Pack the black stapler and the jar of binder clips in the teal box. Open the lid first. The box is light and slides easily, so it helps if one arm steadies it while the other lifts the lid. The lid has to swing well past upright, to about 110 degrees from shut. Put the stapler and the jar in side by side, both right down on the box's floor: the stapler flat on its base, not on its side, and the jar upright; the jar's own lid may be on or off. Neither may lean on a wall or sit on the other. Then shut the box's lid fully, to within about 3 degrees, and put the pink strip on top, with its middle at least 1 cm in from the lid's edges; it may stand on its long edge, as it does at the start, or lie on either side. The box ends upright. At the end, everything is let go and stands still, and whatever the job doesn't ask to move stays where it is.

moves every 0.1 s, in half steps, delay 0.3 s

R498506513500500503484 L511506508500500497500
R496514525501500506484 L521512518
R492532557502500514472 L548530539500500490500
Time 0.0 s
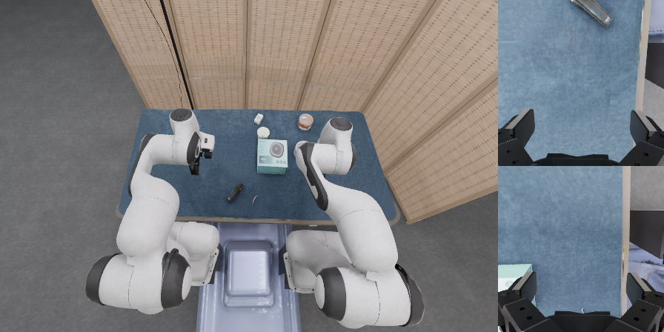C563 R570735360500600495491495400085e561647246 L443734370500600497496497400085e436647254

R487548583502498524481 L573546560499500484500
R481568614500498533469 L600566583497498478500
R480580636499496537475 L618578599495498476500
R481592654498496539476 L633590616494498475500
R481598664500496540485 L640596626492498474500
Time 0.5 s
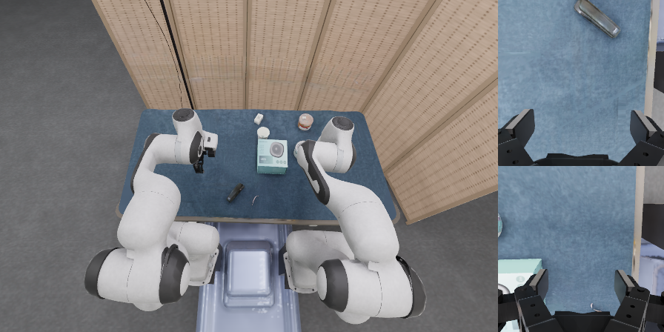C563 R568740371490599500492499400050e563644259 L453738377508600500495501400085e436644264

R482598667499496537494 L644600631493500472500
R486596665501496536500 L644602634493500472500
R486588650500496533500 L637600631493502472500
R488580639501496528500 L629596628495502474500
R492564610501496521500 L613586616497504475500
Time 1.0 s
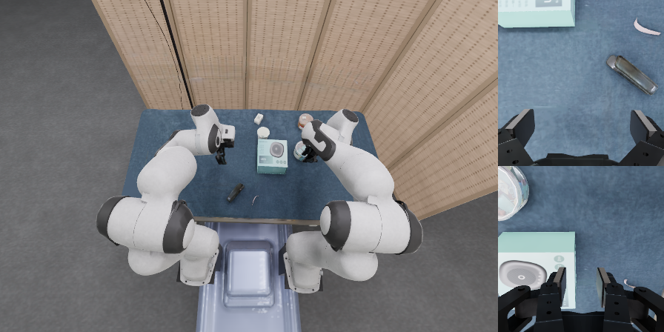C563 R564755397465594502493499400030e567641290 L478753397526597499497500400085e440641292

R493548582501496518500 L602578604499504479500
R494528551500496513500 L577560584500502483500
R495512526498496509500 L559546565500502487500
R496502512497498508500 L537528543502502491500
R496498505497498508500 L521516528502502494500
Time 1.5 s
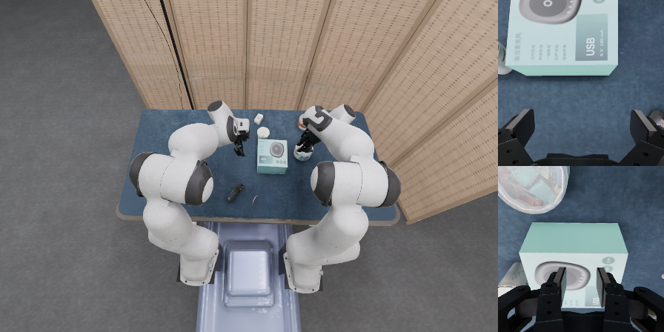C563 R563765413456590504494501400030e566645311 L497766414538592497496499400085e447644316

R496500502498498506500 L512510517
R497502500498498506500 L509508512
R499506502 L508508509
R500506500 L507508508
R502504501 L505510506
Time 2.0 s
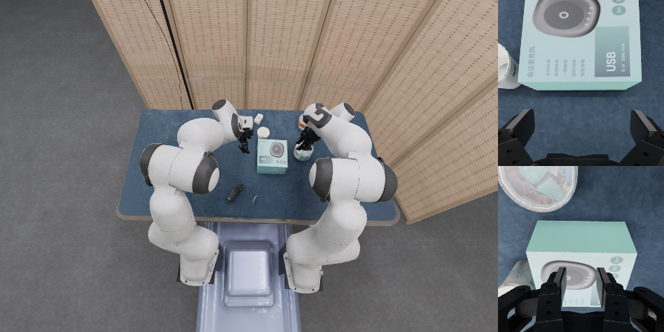C563 R563764414454589503494500400030e566646314 L500767417540592497495499400085e449647322

L504508505
L502506504
hold
hold
hold
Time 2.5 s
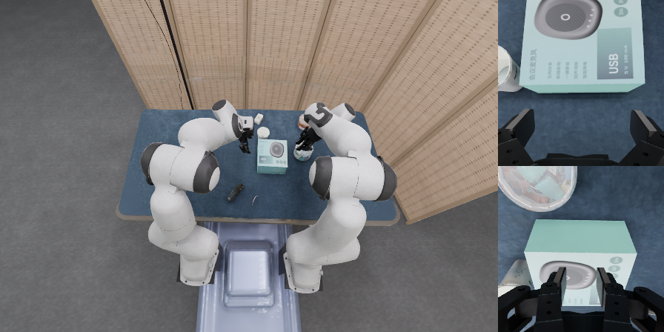C563 R563765414453588502495500400030e566647315 L501769418541591498495500400085e449647323

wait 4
R498522499501500508500 L501520498499500512500
R496546499501500516500 L506540499500500523500
R496588499499500527500 L511578498502500544500
R497624500499500534500 L520608500503498560500
R498644503500500540500 L526622502502498567500
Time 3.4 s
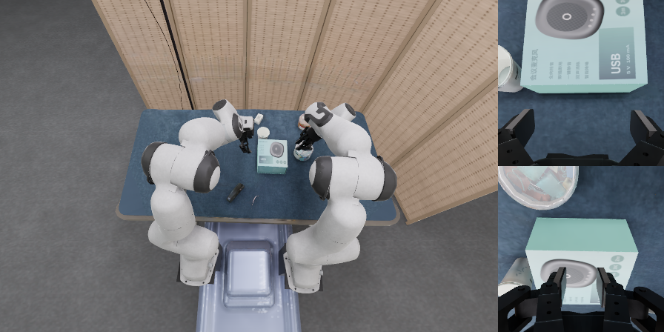C563 R562766415450586503495501400030e567648318 L501770418539592498494500400085e452649325

R497650510500500540500 L526626509504496568500
R486608515499500527500 L525590517504496548500
R474564518501498516500 L526552522505496529500
R468522519501498506500 L515520524505496516500
R467498517 L503500522504496511500
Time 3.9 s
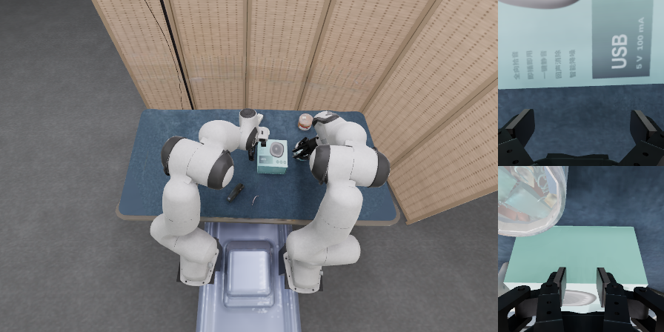C563 R561788413431572504494499400030e570656330 L506790415503600498493498400085e461655331

R476492512 L502492517504496508500
R484496505 L504494511502496507500
R484500501 L507496508501496508500
R481500498 L509496504501498508500
R468500496 L516496505501498508500
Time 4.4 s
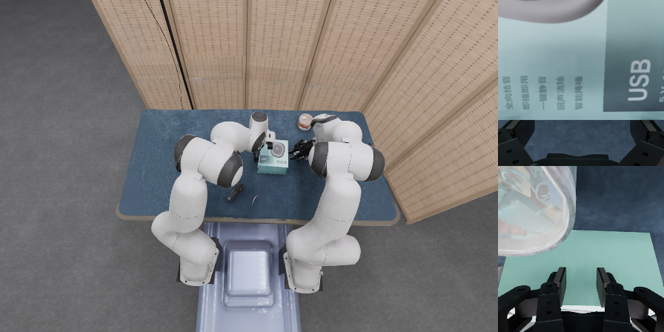C563 R557791415428570503496500400030e572661336 L509793417500600499494499400085e466659335

R455500493 L523498503501498508500
R455496493 L523498503501498508500
R456490492 L523498503502498507500
R457476490 L523496503501500506500
R459464491 L524496501501500506500
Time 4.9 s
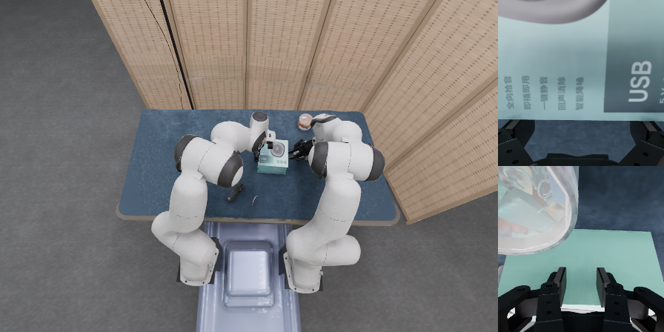C563 R557791415428570504495500400030e572661336 L509793418499600499495499400085e466659335

R458444489 L526496502
R457430487 L527496501
R454418485 L527496498
R449410481 L528496496
R443412479493498500500 L529496495
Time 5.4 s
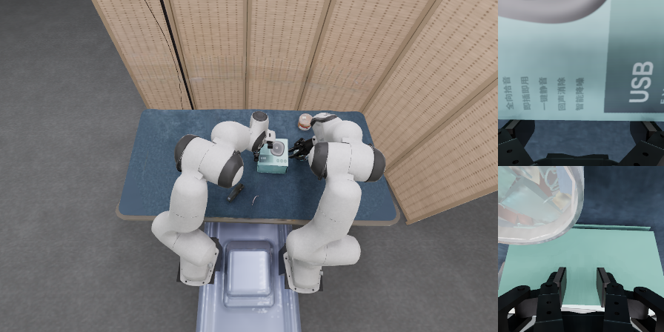C563 R556787417429570506494502400030e571659333 L509793418499600499496499400085e466659335

R439416479493498500500 L529496495
R439430479491498498500 L530496493
R439444479491498498500 L530496493
R453458479491498498500 L523496493
R467470480490498497500 L515496494
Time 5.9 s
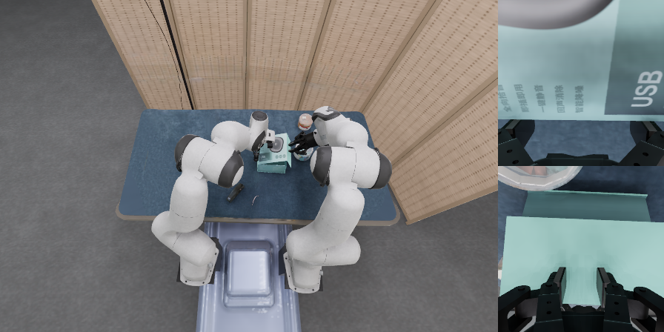C563 R554772417429570507494504400030e570653326 L509793419499600499496499400085e466659335

R500474480490498497500 L508496493500502497500
R532474481491500496500 L499498494500502490500
R535480484492500494500 L498498493500502490500
R531486486492500494500 L494498495500500493500
R519492484492500494500 L493498492
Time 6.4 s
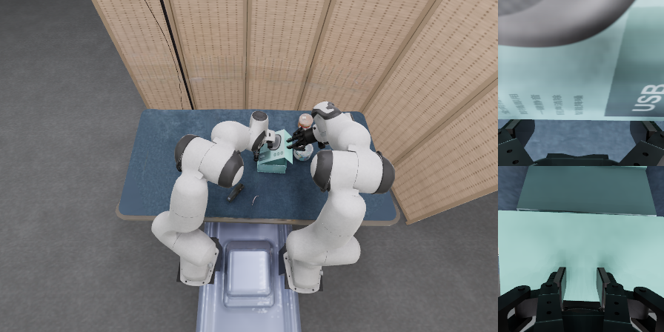C563 R551765417427569506495503400030e569650322 L509793419500600499496499400085e466659335

R508498486492500494500 L494496491
R504500485492500494500 L496496489
R504500485492500494500 L496496489
R502498487494500495500 L494496491
R502498491 L494494491
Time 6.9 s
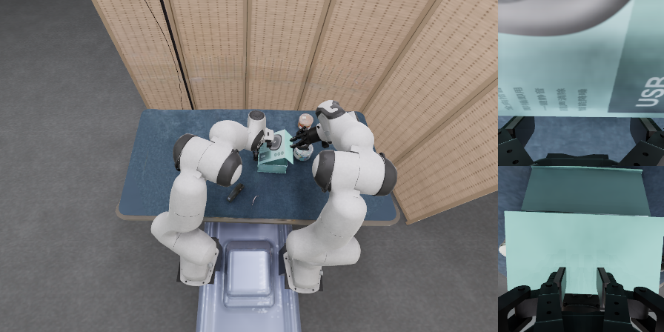C563 R555764416428569505494502400030e570650321 L509793419503600499495499400085e465659336

R499498494 L495492494
R498500496 L498492496
R498502496 L498494499
R498502496
R497502498
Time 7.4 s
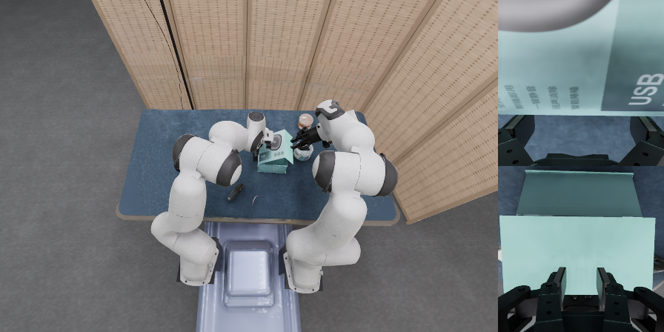C563 R555763416429570504494500400030e570649320 L509792418504600499495499400085e465659335

hold
hold
hold
hold
hold
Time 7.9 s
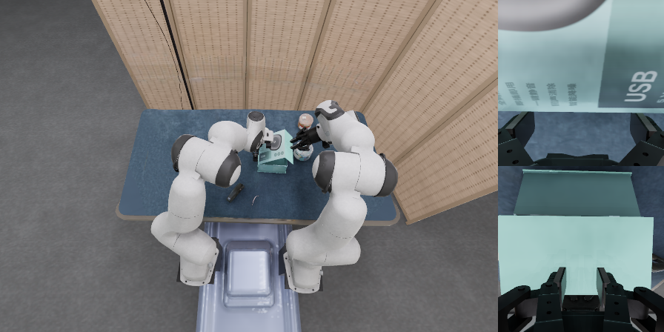C563 R555763415429570503495499400030e570649320 L508792418504600499496499400085e464658335

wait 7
R528536506 L504502508500500493500
R554570511 L509500514499500484500
R573604513 L509500514499500479500
R583626513 L508500513500500477500
R557622518 L506500509501500476500
R527610523 L506500505501500476500
R488578529 L506500499499502474500
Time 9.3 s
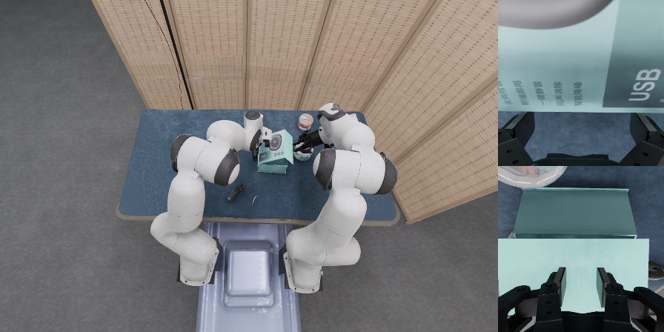C563 R562772413430571503494498400030e571652324 L509792419512599498496499400085e462658336

R463550532506498502500 L505500496499502474500
R453496532506500502500 L505500496501500476500
R453452532506500502500 L505500496501500476500
R453398529505502486500 L508500496501500476500
R450356523503504470500 L508498496501500476500
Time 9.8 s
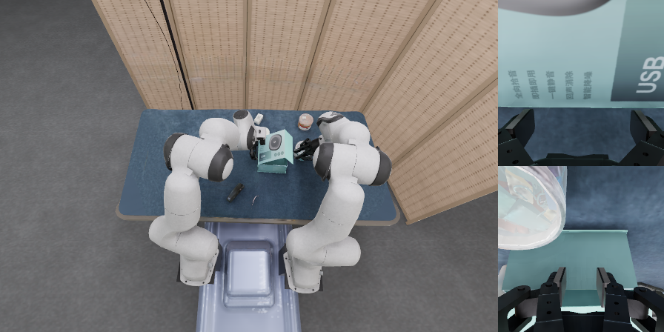C563 R562786413430571501496497400030e573656330 L509792420528596497495498400085e457658338

R432334514501502453500 L487490498501500476500
R409328504499502442500 L467482500501502478500
R384346497501504436500 L442472501500502483500
R368368495500504434500 L426464499500502487500
R354402497500504434500 L409450494496498489494
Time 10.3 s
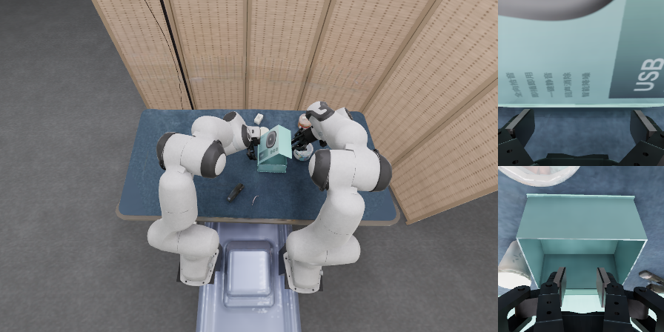C563 R551763418445583500497498400030e566649320 L508791421542591498496499400085e451658340

R348430502500504434500 L400442490493494492494
R341462515499504442500 L388436485489486494493
R336484521499504449500 L382438483484480498500
R338516525495506466500 L380442479477466500494
R342542533493506480500 L383446479470454503500
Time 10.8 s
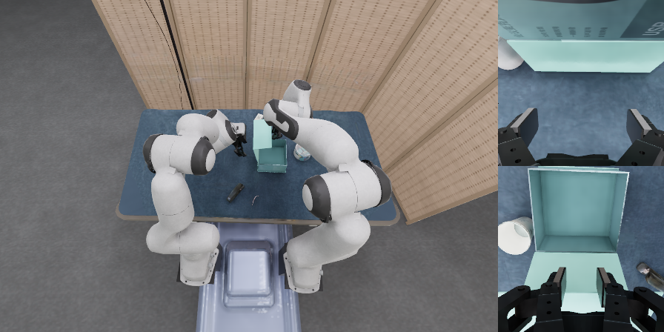C563 R521741416485599502497502400030e557643306 L490786424548588499500498400078e443655338

R382552536492504491500 L391452475461438505495
R421552535492504494500 L398456473456428509500
R471530531494504495500 L412460471448414513495
R505508526494504495500 L423462469442404514500
R520468520495502496500 L441462468438392516495
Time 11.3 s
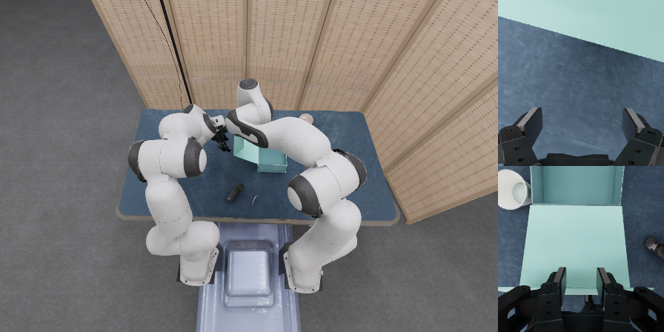C563 R492744417498600502496502400030e549647312 L466779425548588500531483407070e438651331

R526436515495502496500 L454462468435382516500
R522406491495500496505 L471462468437380517500
R518424486495500496505 L487468470451408515500
R513414467 L495468471452408517500
R509444472 L499474472465432513500
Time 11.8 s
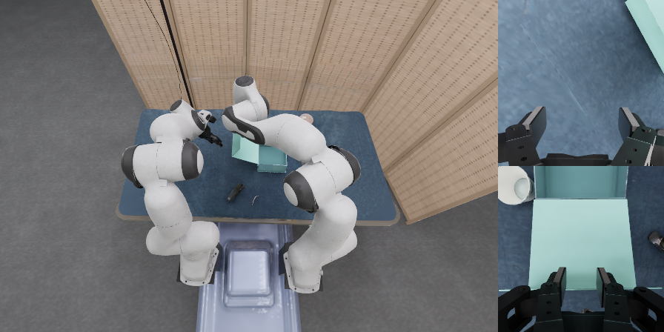C563 R493739419498600502494501400032e547648314 L453774423542591499583461459065e437649327

R497442438495492496505 L503470472461420515500
R495464446495492496505 L503474472468436513500
R490454417495486496500 L506466472464422515500
R496468432494490498500 L505470474470436513500
R494484402496478499505 L512460474464418515500
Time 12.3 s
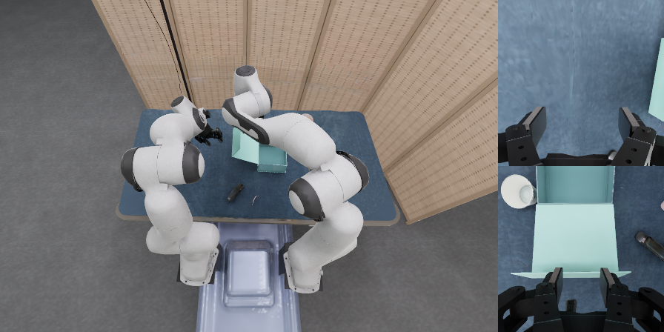C563 R493726413499600502496502400040e550645307 L453770422537593498592464514065e438647324

R489500379496468499505 L519456474461408515500
R493510397496472499500 L517460475466422515500
R487546385494460501505 L523452480468420516500
R483580380496448502505 L526448482467412517500
R479632376496436505500 L529444485467414517500
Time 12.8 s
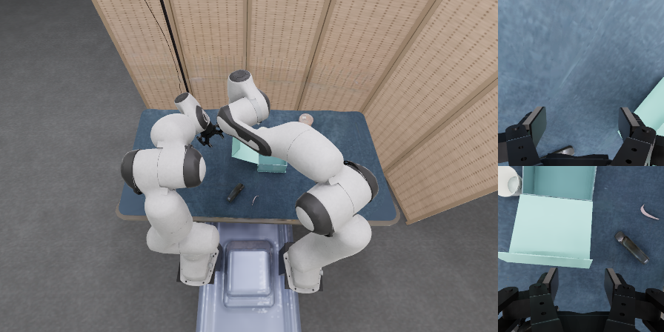C563 R489722398501600501509501400045e553642297 L456765421533594497574476563065e439645321

R477670372496428505500 L531442489470420517500
R480696384498426503500 L523450493478442513500
R483706397498428503500 L513460492483458512500
R486696422496434505500 L502474491488476509500
R486684442498442503500 L494484491491486508500
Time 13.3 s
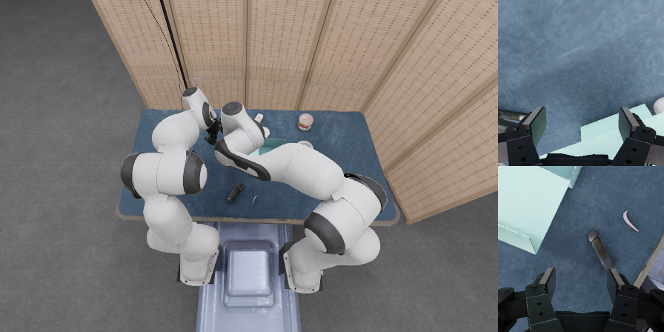C563 R484748374502600501550500413050e553640291 L463756420528596496533494594065e441644317

R485644466496456502500 L492488491492492507500
R485610484497466500500 L492490491492496507500
R486564499499478502500 L493490492494496505500
R488534509499486502500 L493490492495498506500
R492514511499492502500 L496490495496498505500
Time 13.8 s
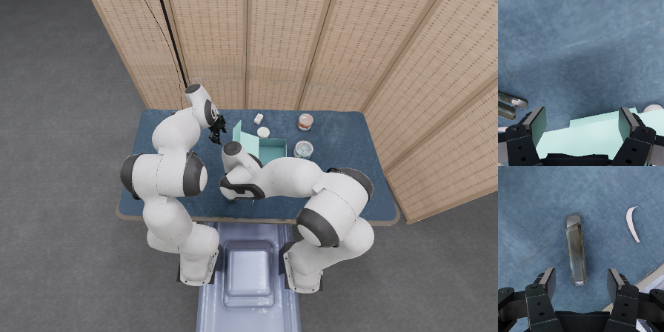C563 R483776363501600500573500432050e549642295 L464755420527596495526497596065e441644315

R494508511 L498492496
R494506511 L500494497
R494506511
R494506511
R496508509
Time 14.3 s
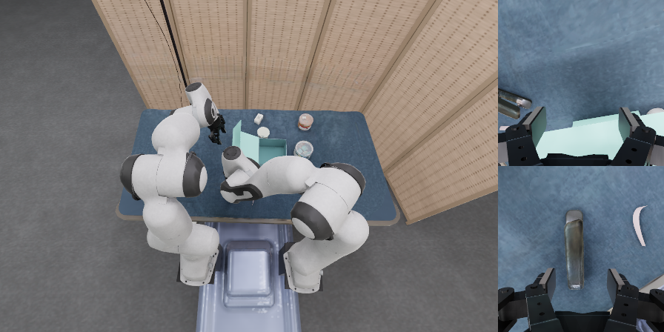C563 R482778363500600500576500434050e547643299 L463754419525597494525500597065e441643315

R497508508
R500506507
R502502504
hold
hold
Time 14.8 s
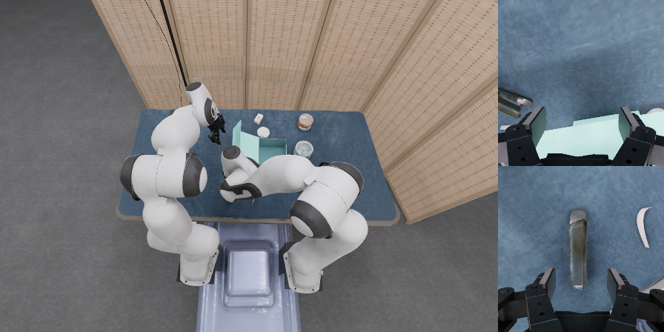C563 R481779364500600499576500436050e546643300 L463754419525597494525500597065e441643315

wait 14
R501500496
R501502496
R501502496
R500516497
R500528500
R496558505500498500500
R493586510
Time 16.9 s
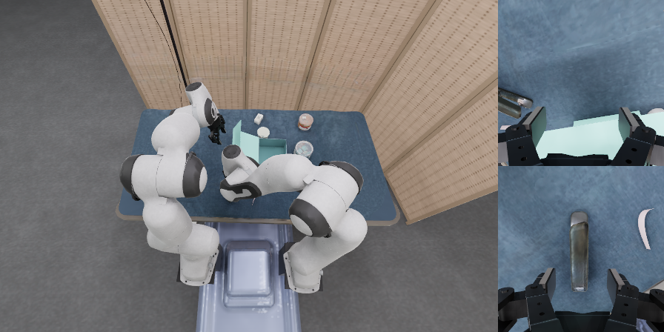C563 R482780364500600499576500435050e545644302 L463754419525597494525500597065e441643315

R492608511
R493618512500500500500
R490604513
R490584513
R486556515
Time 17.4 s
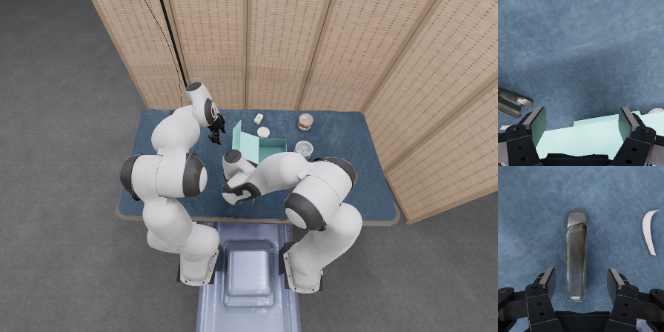C563 R483792363500600500578500438050e542647307 L463754419525597494525500597065e441643315

R484534515
R484520518502504501460
R485514516502504501460
R486512515502504501460
R489514514502504501462
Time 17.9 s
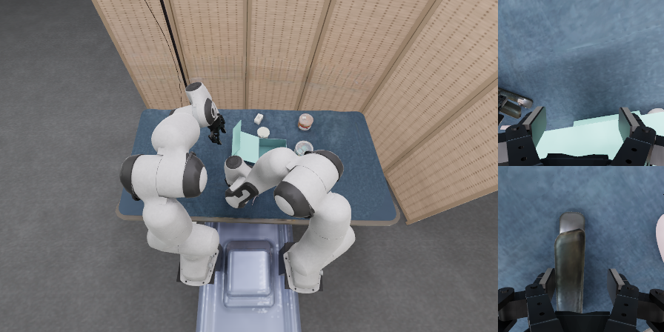C563 R483799363500600499578499438047e538650314 L463754419525597494525500597065e441643315

R492516511503502500471
R494514508500502500475
R494514505500502500475
R495512504500502500475
R495512504
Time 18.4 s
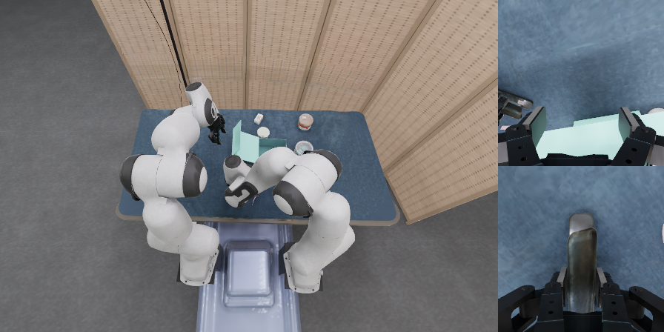C563 R482799364500600500578500437025e538651314 L463754419525597494526500597065e441643315

R495512504
R495512504
R496512502
R496512502
R496512502
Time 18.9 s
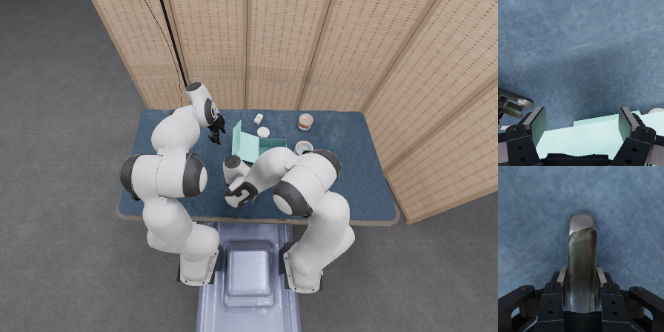C563 R481799365500600500578500437025e538650313 L463754419525597494526500597065e441643315

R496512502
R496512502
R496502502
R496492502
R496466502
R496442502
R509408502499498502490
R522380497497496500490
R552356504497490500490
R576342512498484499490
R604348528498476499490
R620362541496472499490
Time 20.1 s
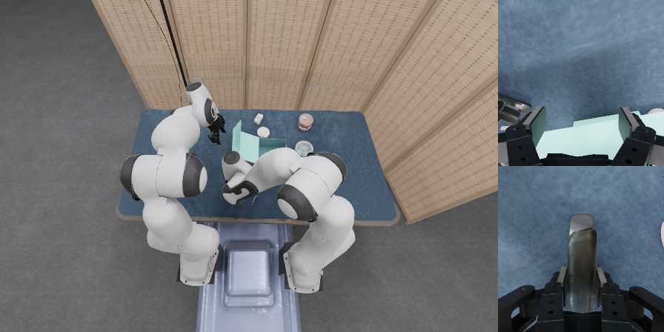C563 R482786368500600501579501438025e544646306 L463754419525597494526500597065e441643315

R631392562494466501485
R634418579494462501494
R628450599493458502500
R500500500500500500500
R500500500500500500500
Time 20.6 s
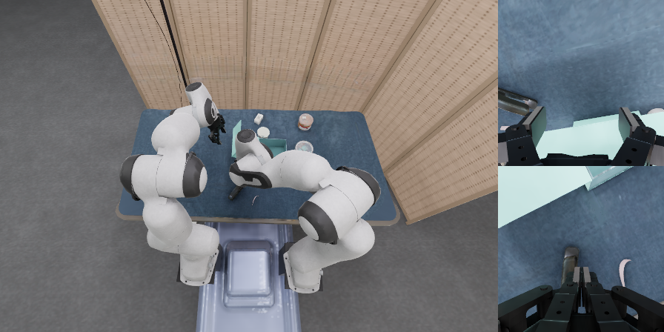C563 R501765381501600503587501452001e553641295 L463754419525597494526500597065e441643315

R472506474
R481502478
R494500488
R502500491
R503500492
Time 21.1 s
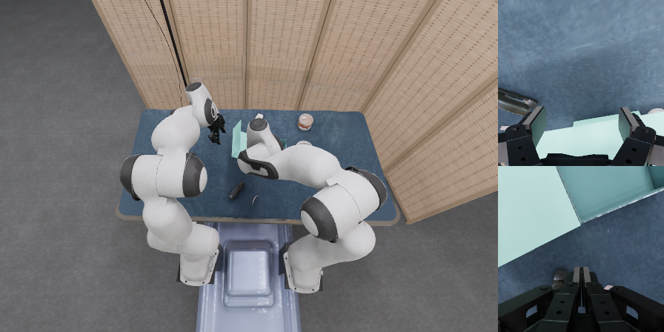C563 R506763387501600504590501456001e555641295 L463754419525597494525500597065e441643315

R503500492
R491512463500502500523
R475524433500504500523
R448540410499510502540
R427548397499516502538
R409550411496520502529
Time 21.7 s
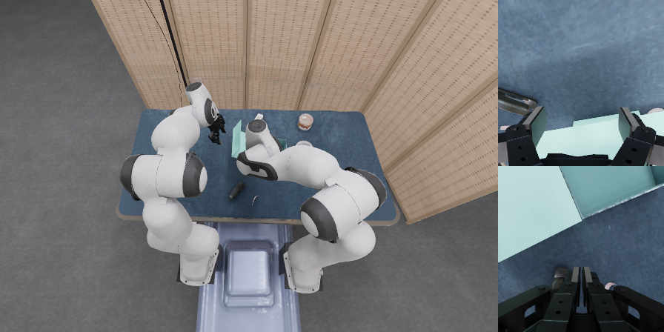C563 R504766383501600503589500454017e554641295 L463754419525597494525500597065e441643315

R398554430495524504520
R405552456495522504512
R416554472495518504500
R444538491496512502500
R466524502497506500500
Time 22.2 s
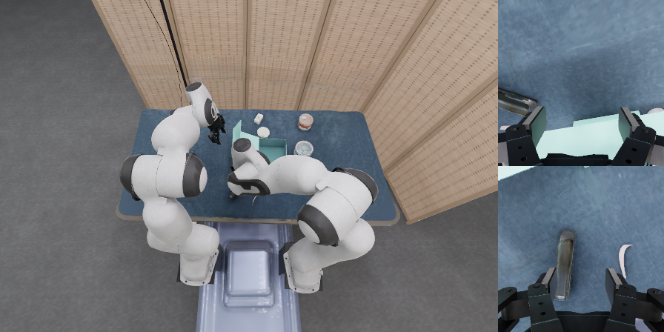C563 R489774367501600502584500445050e550641296 L463754419525597494525500597065e441643315

R483510510
R489502512
R492498511
R493498510
R495500506
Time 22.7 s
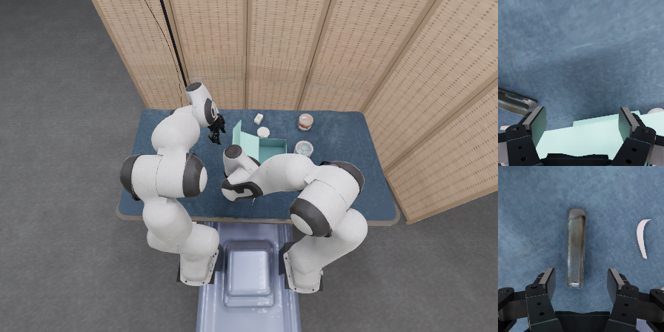C563 R483780365500600500581500441050e547643301 L463754419525597494525500597065e441643315

R498502503
hold
hold
hold
hold
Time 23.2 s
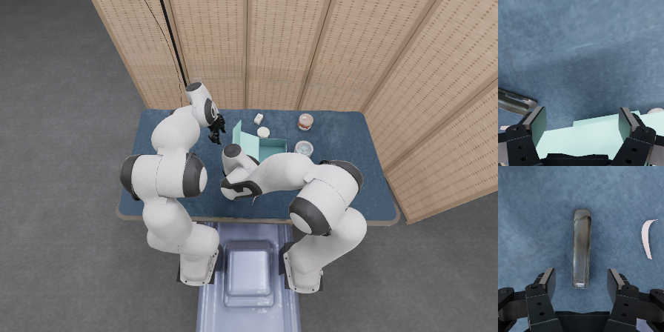C563 R482779366500600500581500441050e546644301 L463754419525597494525500597065e441643315

hold
hold
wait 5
R502512501
R503526502
R504558505500502500500
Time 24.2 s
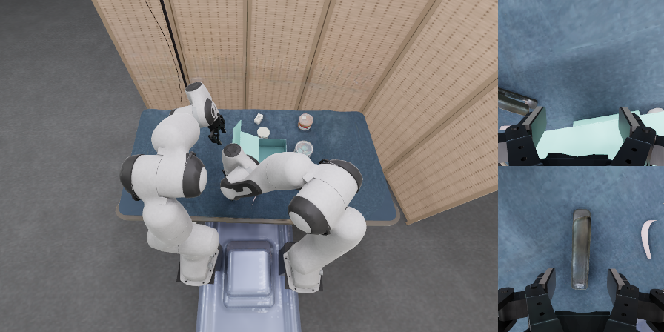C563 R482780366500600500581500441050e546644302 L463754419525597494525500597065e441643315

R502588507499504502500
R497608508
R494618505501504506500
R489600504
R486578505
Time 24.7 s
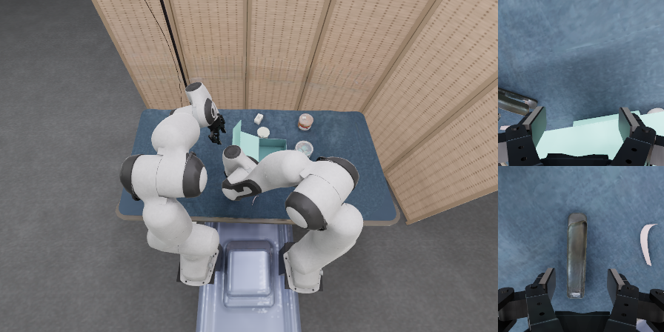C563 R484790367502600499580498440050e543647308 L463754419525597494525500597065e441643315

R485548506
R484524508504500505500
R484510508504500505460
R485504506504500505460
R488504506504502505460
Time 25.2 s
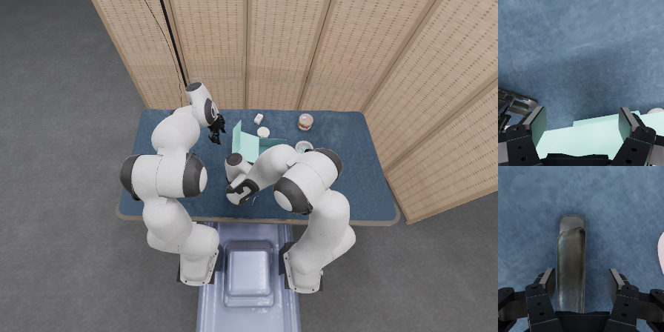C563 R485801366502600498580497440050e538652317 L463754419525597494525500597065e441643315

R489504504504502505462
R493506502502500504471
R494506501502500504475
R497506500500500503475
R498506499502500501475
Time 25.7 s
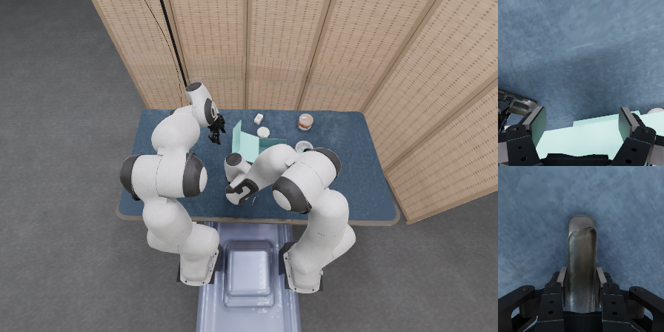C563 R483801367501600499580499440025e538652317 L463754419525597494525500597065e441643315

R500506497
R502506497
R502506497
R502506497
R502506497
